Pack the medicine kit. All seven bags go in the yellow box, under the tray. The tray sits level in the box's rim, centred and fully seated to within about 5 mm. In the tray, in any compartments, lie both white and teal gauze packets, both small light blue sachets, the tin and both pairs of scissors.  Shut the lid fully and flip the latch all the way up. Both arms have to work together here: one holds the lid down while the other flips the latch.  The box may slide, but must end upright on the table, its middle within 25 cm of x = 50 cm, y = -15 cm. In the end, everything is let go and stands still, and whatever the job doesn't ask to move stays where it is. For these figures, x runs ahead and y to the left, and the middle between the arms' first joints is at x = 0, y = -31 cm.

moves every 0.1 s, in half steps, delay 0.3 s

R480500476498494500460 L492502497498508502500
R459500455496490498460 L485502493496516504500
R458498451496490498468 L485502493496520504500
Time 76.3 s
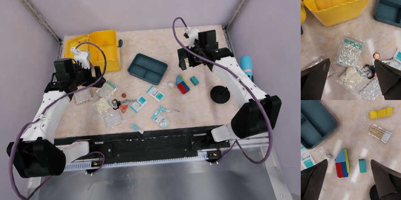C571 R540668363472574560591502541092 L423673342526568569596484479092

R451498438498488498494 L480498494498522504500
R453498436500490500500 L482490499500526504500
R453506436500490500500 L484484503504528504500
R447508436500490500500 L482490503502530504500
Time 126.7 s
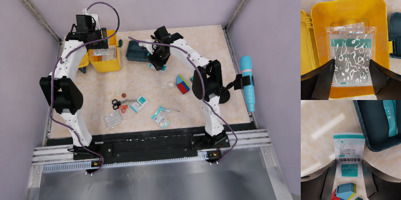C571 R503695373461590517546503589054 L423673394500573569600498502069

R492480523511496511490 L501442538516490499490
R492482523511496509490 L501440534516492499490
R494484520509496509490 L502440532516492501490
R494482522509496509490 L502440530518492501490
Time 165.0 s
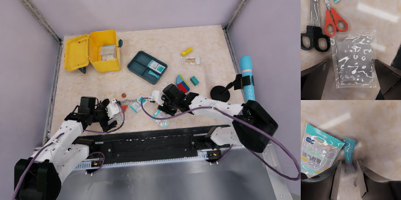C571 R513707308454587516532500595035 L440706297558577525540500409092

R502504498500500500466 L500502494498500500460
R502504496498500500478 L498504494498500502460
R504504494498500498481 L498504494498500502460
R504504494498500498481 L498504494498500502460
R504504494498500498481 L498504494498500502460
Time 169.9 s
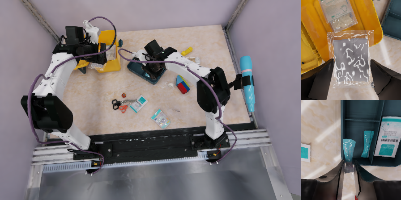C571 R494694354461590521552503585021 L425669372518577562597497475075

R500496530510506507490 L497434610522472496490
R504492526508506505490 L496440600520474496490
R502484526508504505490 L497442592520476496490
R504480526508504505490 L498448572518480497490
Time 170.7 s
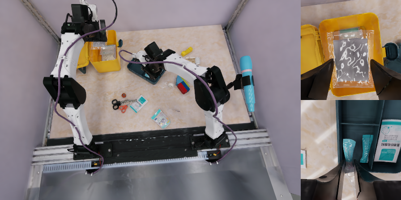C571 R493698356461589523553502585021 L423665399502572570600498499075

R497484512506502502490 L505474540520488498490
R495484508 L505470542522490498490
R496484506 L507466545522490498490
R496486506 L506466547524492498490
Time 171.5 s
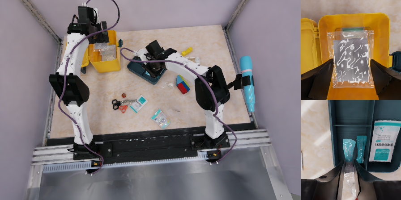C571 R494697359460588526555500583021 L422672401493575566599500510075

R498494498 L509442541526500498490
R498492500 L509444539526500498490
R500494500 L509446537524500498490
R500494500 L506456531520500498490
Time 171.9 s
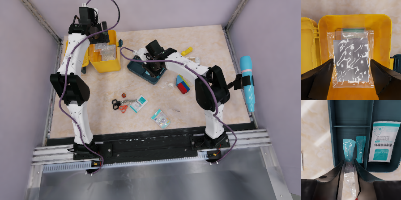C571 R494696359460588526555500583021 L422672402492574567599500512075

R500494500 L502466520514500497490
L499480512508500499490
L500494504
hold
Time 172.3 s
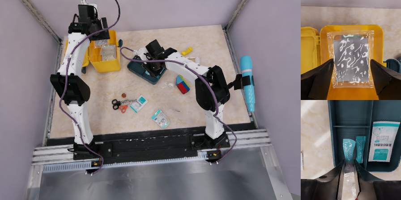C571 R494696360460588526555500583021 L423667405492568573599498512075

hold
L498508498
L498508496
L498508498
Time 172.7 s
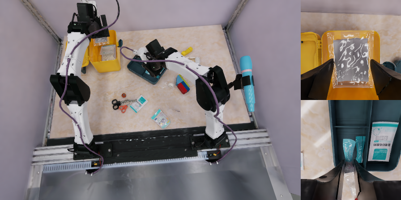C571 R494695360460588527555500583021 L423664407493566575599497512075

L498508498
L500508496
L500508496
L500506496
L500506496
L500506496
L502506496
L500506496
L500506498
L498506498
R500512500 L498536496492500501490
R500520500 L500566496486500501490
R500522500 L500572496486502501490
R500532498 L500586500484500501490
R502542494 L500588502484500501490
R502544494 L501566508490500501490
R502548494 L502572506488500501490
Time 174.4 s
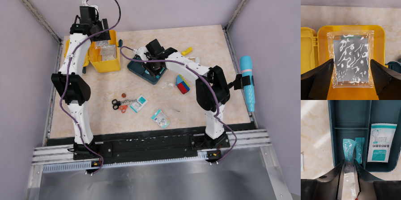C571 R493695360459587528556499583021 L423672405492571570599499512075

R502550496 L502574506488500501490
R504552494494500496490 L500554506492500499490
R505552492492500495514 L500550506
R505552492492500495511 L501538508
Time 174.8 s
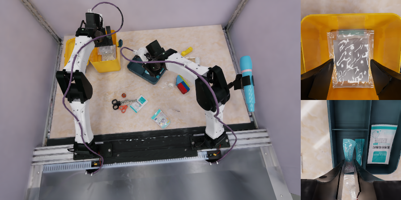C571 R493696361458586529556499583021 L423685405492577564599500512075

R505550490492500495510 L501522508506500500514
R505550488492500493500 L501504510506500500511
R505548488492500493500 L501486514508500499510
R507546489492500493500 L499480514508500499500
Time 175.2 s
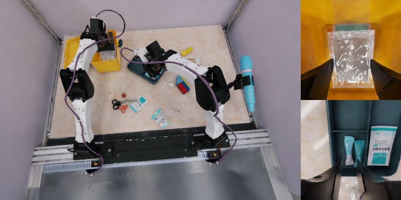C571 R493697361458586530556499583031 L424696404492580559599501512075

R509546489490502493500 L501480512508500499500
R509546489490502493500 L501480512508500499500
R509520489490500493500 L501482512508500501500
R507484492494500496500 L501484508
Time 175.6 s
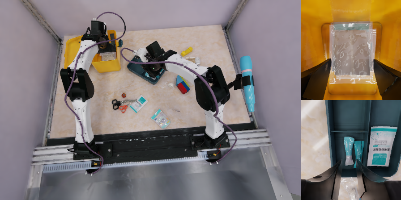C571 R493698361458585530556498583031 L424698404492580559599501512085

R491438487498502500500 L502442506512500499500
R475404484502504502500 L500402504518500499500
R456404476506506506500 L498374502522500500500
R439416461507506509500 L500352502526500498500
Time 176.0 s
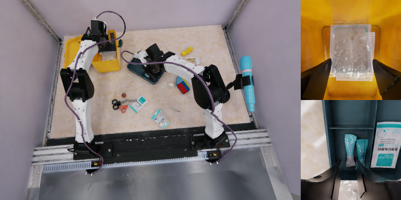C571 R494702360461588526556500583031 L424697405492579561599501512085

R433430453507506509500 L498356500524500498500
R427444452509510511500 L496368494520500500500
R425454456511514513500 L495378492518500499500
R427458462513514513500 L493388483514500501500
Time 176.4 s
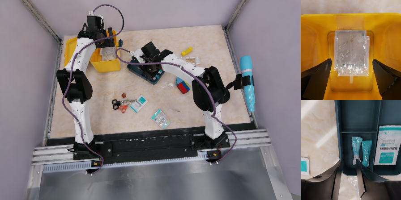C571 R488696357461588527557501582031 L424684406493574567599499512085

R423464462513514515500 L473408462506500500500
R421468462513516515500 L454424442498500502500
R425472464513516515500 L441444429492500501500
R425482464513516513524 L426470418484500503500
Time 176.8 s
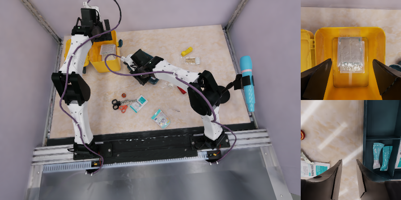C571 R477696348460587529560501580031 L424671407493568573599497512085

R425490464511516513524 L424494416480500502500
R430498467509514511518 L434510419476502502500
R448502478507512509500 L455510434480504502500
R455502486508512507500 L464504443484506503500
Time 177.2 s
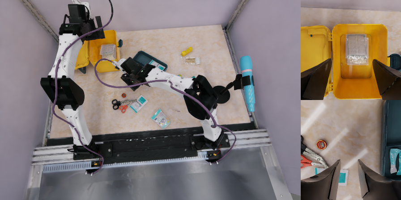C571 R466694341457583535564500577046 L416662400492567573599497513085

R460494495508510507500 L470502446486506501500
R460492495509510509500 L470498446486504501500
R458488493509506509500 L470494452488502501500
R460484495509506509500 L473494456490502501500
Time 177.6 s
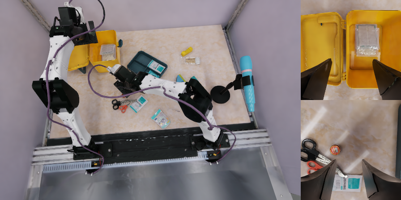C571 R459697336458582538567500574055 L409664393492573568599498513085

R464482497507504509500 L479498458490502501500
R468484500507504509500 L481500458488504501500
R468482502507504509500 L479498460490502501500
R466482499507504509500 L479496462490502501500
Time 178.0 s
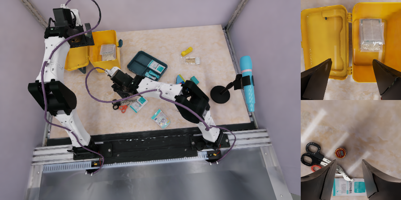C571 R456699334458581540569499573055 L405663389492575566599499513085

R466482497508504507500 L481496462490502501500
R470480500508502507500 L487494467492502501500
R476476504506502506500 L490494471494502502500
R479474506506502506500 L494494473494502500500
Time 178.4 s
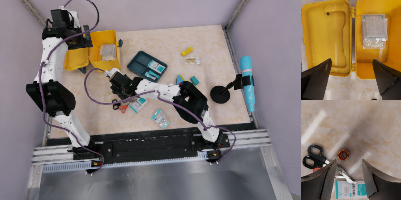C571 R454700333458581541570499572055 L403664386492576564599499513085

R481474507506502506500 L494494475
R483476507506502506500 L494494477
R486480505506500504500 L492494477
R490486501 L494494479
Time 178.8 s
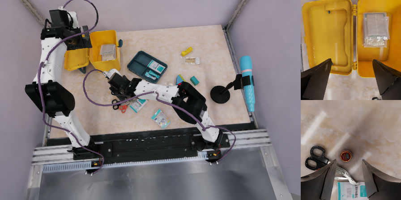C571 R453700333458580542570499571055 L402664386492577563599500512085

R492490499 L495496484
R496496500 L499500492
L502506496
L502508500
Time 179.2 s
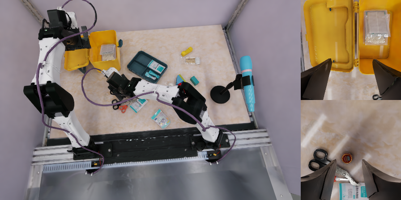C571 R451698333457579544570499571055 L401663383492578563599500512085

L500506502
L500504504
L500504504
L500504504
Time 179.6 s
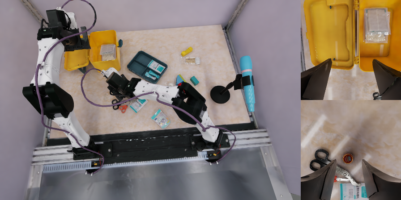C571 R451698333456578544570499571055 L401663382493578562599500512085

L500504504
L500504504
L500502504
L500502504
L500502504
L500502504
L500502504
L500502504
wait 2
R500514496500500500492
R501526492500500500492
R501536490500500500494
R507546489 L500496502
R509548487
R507548489
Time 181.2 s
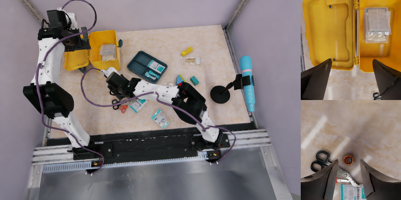C571 R450698334455577545570500571048 L401663382493579561599500512085

R507544489
R509548489496500496500
R509550487496500494500
R511548487496500494500
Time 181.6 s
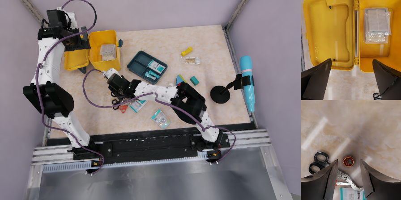C571 R450700334454576545570500571048 L401663383493578562599500512085

R511542487496500494500
R511538487496500494500
R511532487496500494500
R511532487496500494500
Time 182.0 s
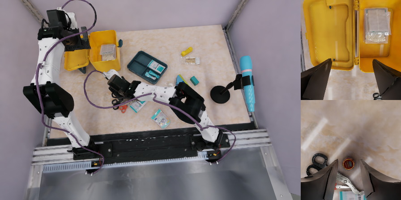C571 R450703334454576546570500571048 L401663383493578562599500512085

R511532487494500494500
R511532487494500494500
R511530487496498494500
R509522489496498496500
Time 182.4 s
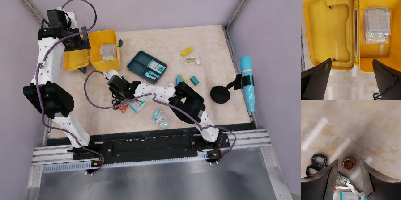C571 R450703334454576546570500571048 L401663383493578562599500512085

R503508492
R504508494
R505508492
R505508492
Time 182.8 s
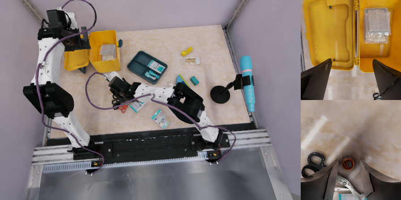C571 R450706333455577545570500571048 L401663383493578562599500512085

R505506492
R505506492498500498460
R504506494498500498460
R506508494496500496465
R506506494496500496476
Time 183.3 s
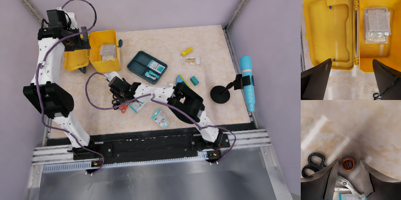C571 R450706333455577545570500571042 L401663383493578562599500512085

R506506494496500496476
R506506494496500496476
R506506494
R506506494
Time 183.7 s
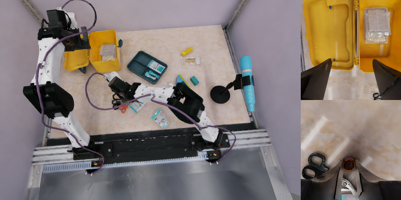C571 R450706333454577545570500571026 L401663383493578562599500512085

R506506494
R506506496
R504504496
R504504498
R502504498
R502504500
hold
R500472500
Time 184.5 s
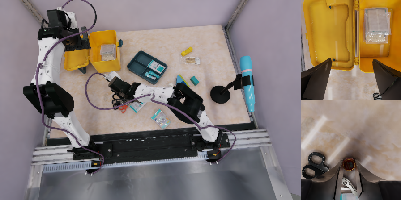C571 R450706333455577545570500571026 L401663383493578562599500512085

R500440500
R506414523502498502490
R506388549506496506490
R501384584511492515490
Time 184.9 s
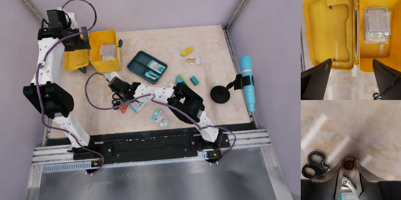C571 R451706332457579544570499571026 L401663383493578562599500512085

R497382612516492521490
R496400604518494523490
R496412598518492521490
R493418596518488521490
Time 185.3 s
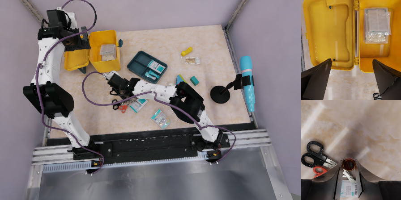C571 R455702332461584537568498574026 L401663383493578562599500512085

R489412610520486524490
R491416620522486524490
R502428629522488522490
R508434627521488520490
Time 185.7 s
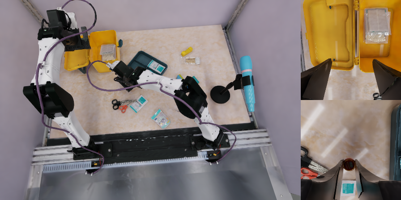C571 R459698343459584537566499575026 L401663383493578562599500512085

R505434619521486518490
R501428618521484520490
R503424619523484520490
R505426615521486518490
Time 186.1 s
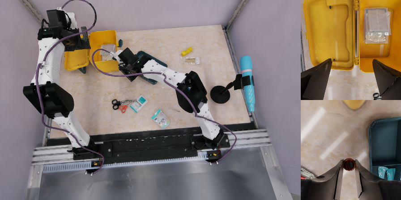C571 R462694357455582536564500577026 L401663383493578562599500512085

R503434591521488516490
R500456572517490513490
R500472556515490511490
R495478560515492511490
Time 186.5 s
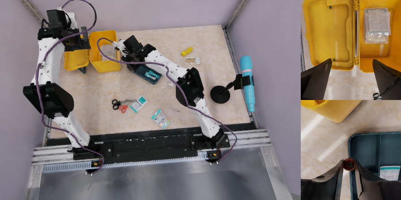C571 R465691371451580535560501580026 L401663383493578562599500512085

R490470555517494511490
R490464551519496514490
R492458548519498514490
R492456550521498514490
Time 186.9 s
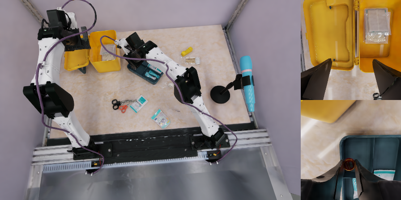C571 R466695374451582531557503582026 L401663383493578562599500512085

R490460547519498514490
R490466547519500514490
R490468549519500514490
R490466549519500514490
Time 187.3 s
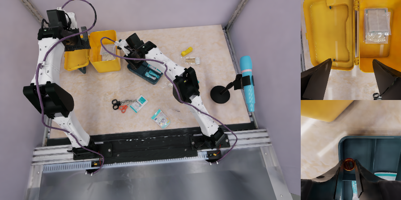C571 R466698374452583530556503583026 L401663383493578562599500512085

R488460551521500516490
R488456551521500516490
R488452551521500516490
R488450551523500516490
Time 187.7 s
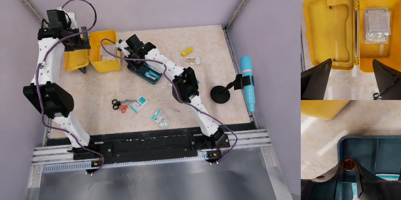C571 R466700374453584528556504583026 L401663383493578562599500512085

R488448551523500516490
R488448551523500516490
R486448549521500516490
R485450543519500516490
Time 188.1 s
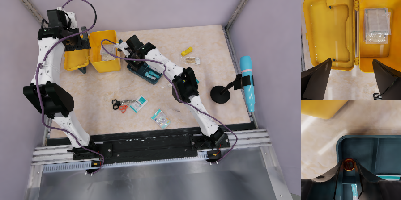C571 R467701374453584528556504583026 L401663383493578562599500512085

R482454531517500513490
R481466519513500511490
R485476507508498507490
R492480501
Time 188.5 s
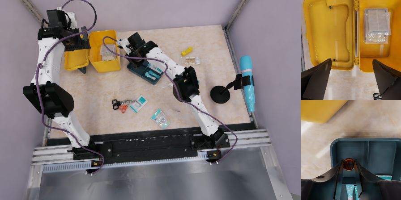C571 R467699378451581532556501583026 L401663383493578562599500512085

R498486496
R500486498
R500486498
R502488498
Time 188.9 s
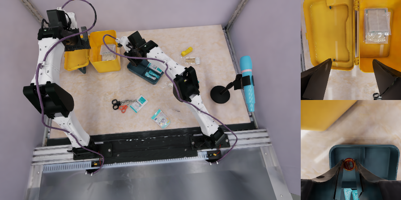C571 R465697381448578535556500583026 L401663383493578562599500512085

R500488498
R502492498
hold
R502504496
R502506496
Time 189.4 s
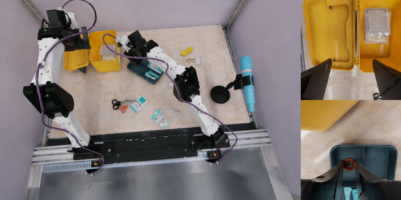C571 R465695381447577536556500583026 L401663383493578562599500512085

R502508496
R502508498
R502508498
R502506496
R502506498
R500506498
R502506500
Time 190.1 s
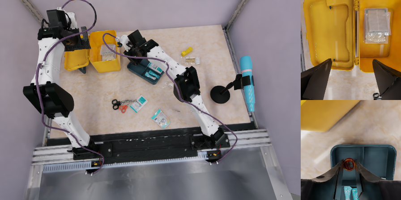C571 R465694381447577536556500583026 L401663383493578562599500512085

R500516498
R500526498
R500536496
R498534500500500500490
R494526506
R489518509506500504490
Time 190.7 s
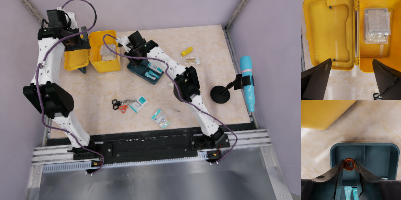C571 R466697380449579534556500583026 L401663383493578562599500512085

R491516509504500504514
R493512508504500502511
R493504510504500502510
R493504508
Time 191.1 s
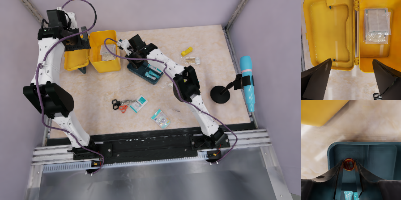C571 R467702379449580533556501583026 L401663383493578562599500512085

R495504508
R493506508
R494506506
R496506506
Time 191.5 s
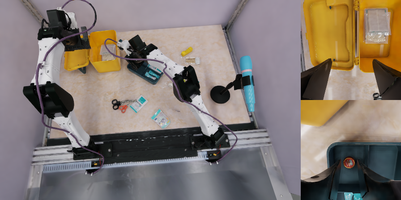C571 R466702379449579534556501583036 L401663383493578562599500512085

R498466504504500504500
R500424502506500506500
R488406473508490507500
R476390446508478507500
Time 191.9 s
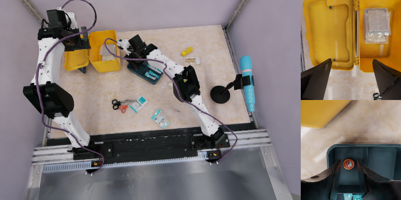C571 R466702380448578535556500583036 L401663383493578562599500512085

R466410417506468506500
R458446394500460502500
R459490388496460498500
R458516392494458496500
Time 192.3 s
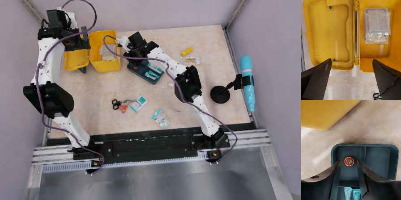C571 R465693379445575536553499585036 L401663383493578562599500512085

R462522397494460496500
R463508407498462498500
R461492407500460502500
R459482405502460504500
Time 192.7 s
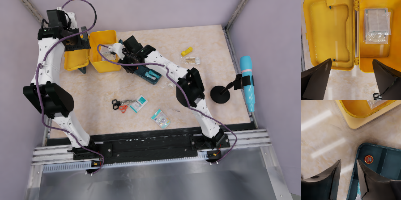C571 R458691364440576524536499593036 L401663383493578562599500512085

R461482405502460504500
R461486403500460502500
R462494399500460502500
R466498401498462500500
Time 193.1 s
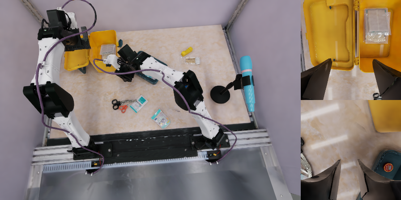C571 R453694352438578512519500598036 L401663383493578562599500512085

R470502397496460498500
R470498401496460498500
R475502406496464498500
R484502423494472496500
